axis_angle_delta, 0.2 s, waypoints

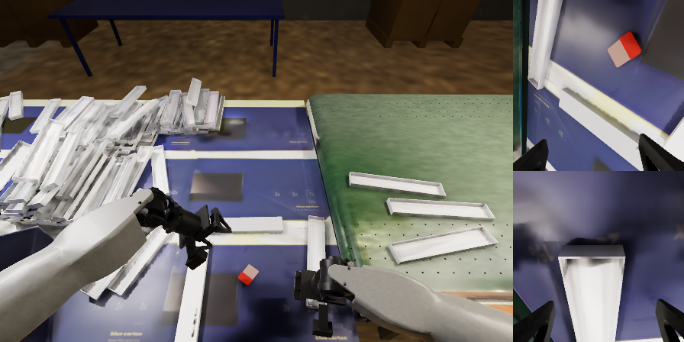R 394 -101 54, 18 -1 -98, 14 99 2, 81. L 495 161 171, 10 -60 -79, -25 75 -61, 71. Base. Camera 156 59 786, 69 0 -73, 0 -100 0

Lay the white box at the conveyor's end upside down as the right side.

right position: 0.4 -0.8 -1.5; rotation: -0.85 -0.17 0.50 1.0; gripper: 8.2
left position: 0.0 0.0 0.0; rotation: -0.22 -0.95 0.24 0.1; gripper: 7.2
base: 0.0 0.0 0.0
